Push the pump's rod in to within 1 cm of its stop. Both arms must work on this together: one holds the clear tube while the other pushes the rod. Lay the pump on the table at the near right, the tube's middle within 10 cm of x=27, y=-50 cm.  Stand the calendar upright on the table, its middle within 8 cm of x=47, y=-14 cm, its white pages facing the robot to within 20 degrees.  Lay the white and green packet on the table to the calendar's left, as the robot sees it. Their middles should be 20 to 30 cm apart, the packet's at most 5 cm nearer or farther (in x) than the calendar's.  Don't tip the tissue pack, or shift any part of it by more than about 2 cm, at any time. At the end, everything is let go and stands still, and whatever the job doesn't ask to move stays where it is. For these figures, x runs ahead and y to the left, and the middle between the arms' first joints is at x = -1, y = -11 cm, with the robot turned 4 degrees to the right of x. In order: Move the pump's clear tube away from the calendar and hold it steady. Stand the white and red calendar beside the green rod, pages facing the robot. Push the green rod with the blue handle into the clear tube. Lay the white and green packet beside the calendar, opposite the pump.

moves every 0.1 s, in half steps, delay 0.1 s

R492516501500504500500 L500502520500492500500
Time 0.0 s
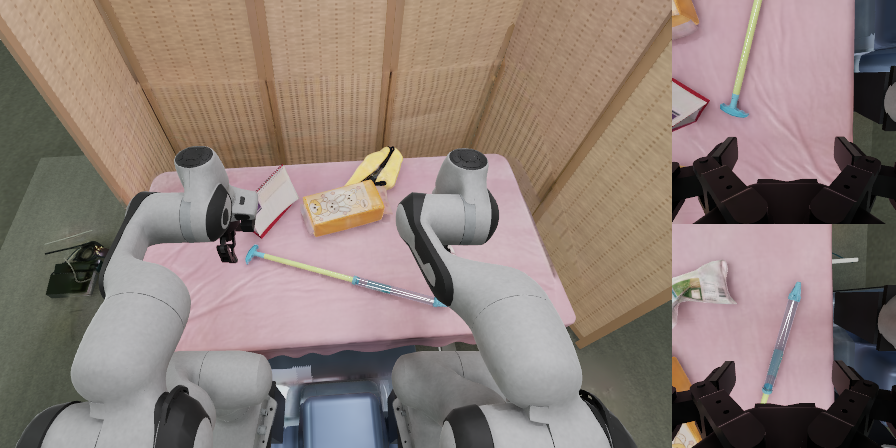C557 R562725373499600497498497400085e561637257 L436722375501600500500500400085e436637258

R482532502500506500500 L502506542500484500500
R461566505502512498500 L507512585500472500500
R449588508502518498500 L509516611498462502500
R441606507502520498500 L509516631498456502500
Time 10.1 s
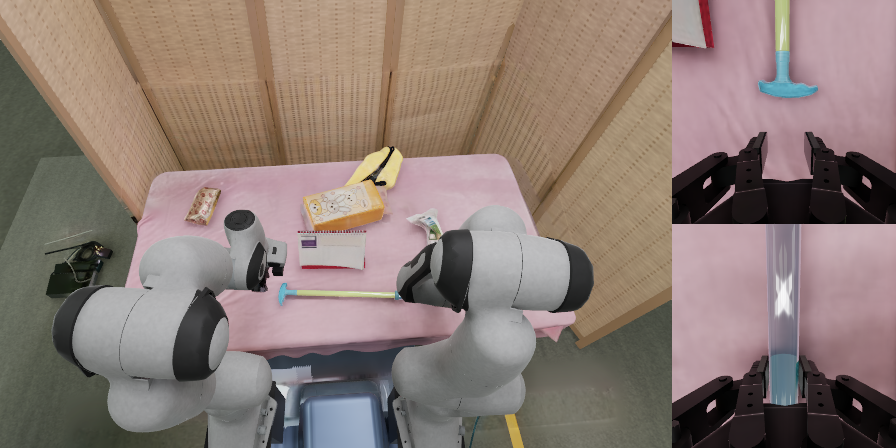C557 R573792368499600500496500400025e564633314 L447775372500600499496499400030e438629291

L498516504502500502488
hold
hold
hold
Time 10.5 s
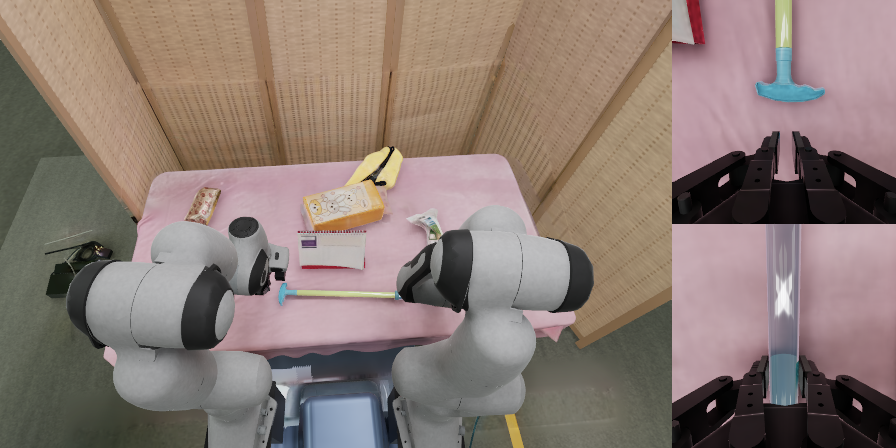C557 R573792368499600500496500400025e564633314 L446780373499600500496500400013e439630301

L498518502
L496536500
L500546500
L504540500
L512530503
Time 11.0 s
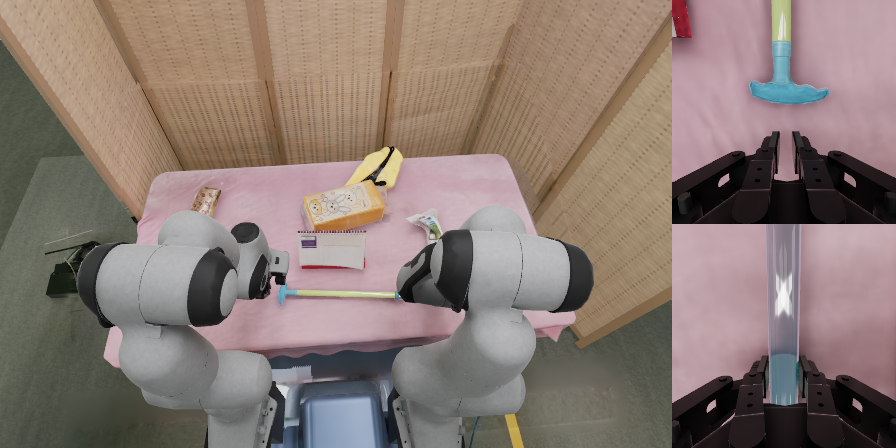C557 R573792368499600500496500400025e564633314 L446787372499600500496500400013e438631309

L514528501
L524518502
L532508501
L542500500
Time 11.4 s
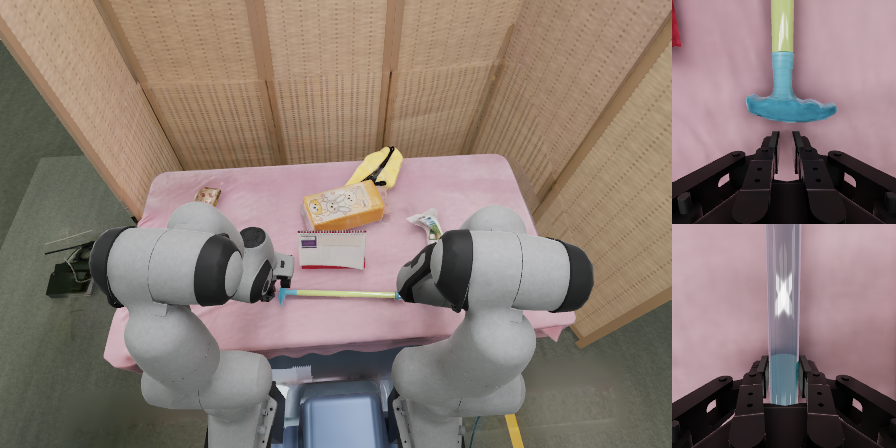C557 R573792368499600500496500400025e564633314 L450791373499600500496500400013e439633316

L544500498
L560502497
L581502497
L595502496
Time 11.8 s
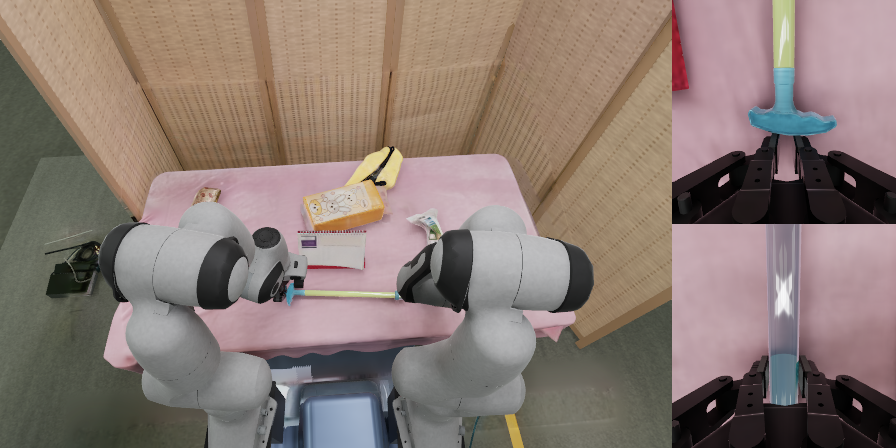C557 R573792368499600500496500400025e564633314 L460791372499600501496500400013e442634317

L593500496
L589500497
L589502497
L591502498
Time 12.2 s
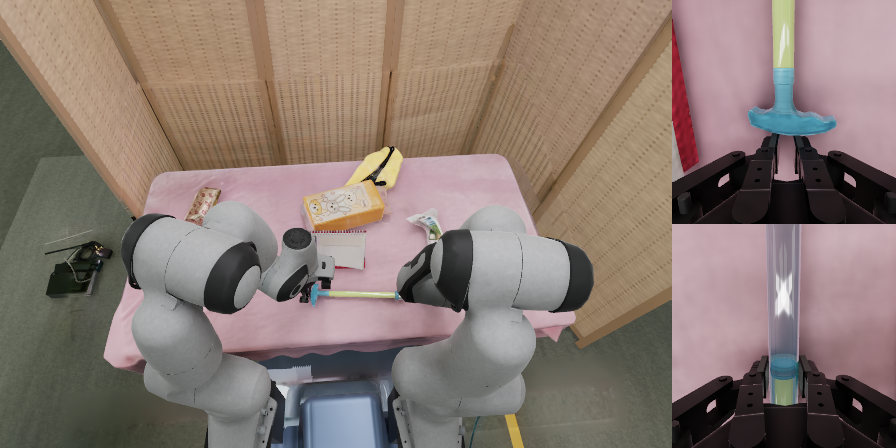C557 R573792368499600500496500400025e564633314 L479791372499600500496500400013e447635319

L591502498
L591500498
L591502496
L579502497
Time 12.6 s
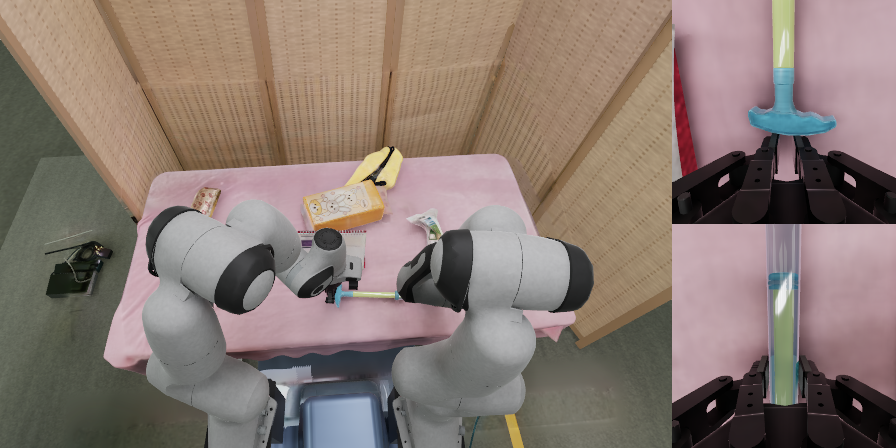C557 R573792368499600500496500400025e564633314 L498791371500600500496500400013e453637322

L568502498
L550502500
L540502499
L526502498
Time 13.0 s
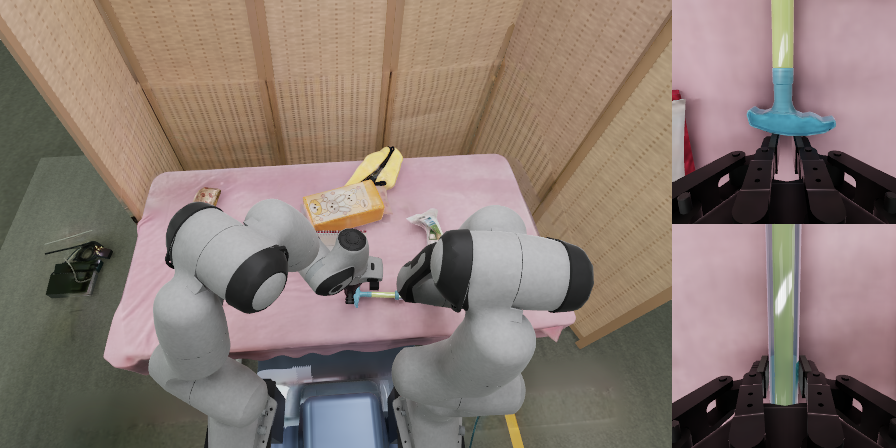C557 R573792369499600500496500400025e564633314 L511791370499600500496500400013e458639324

L522500500
L518500500
L518500500
L510500499
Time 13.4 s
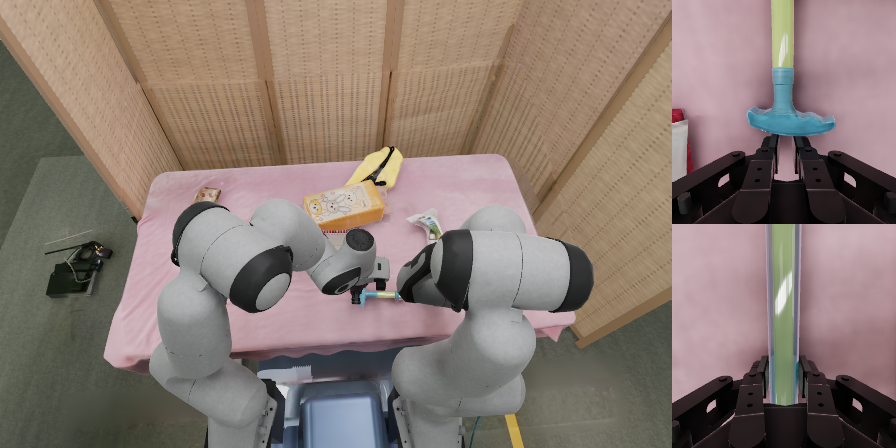C557 R573792369499600500496500400025e564633314 L515791370499600500496500400013e459640325

L504500500
hold
hold
R500502500500500500526 L486490501
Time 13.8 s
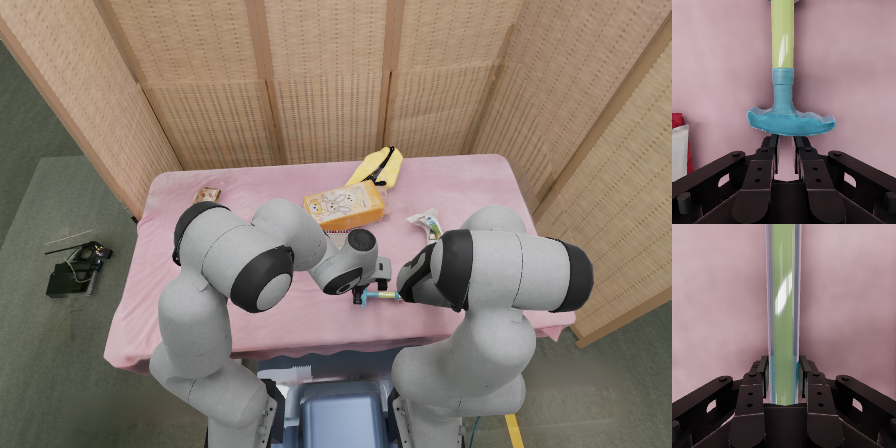C557 R573792369499600500496500400025e564633314 L515791370499600500496500400013e459640324

R500504500500500500526 L468480501
R502504500500500500526 L426464500
R502502500500500500518 L396458495
R502500502500500500509 L376458489500498498511
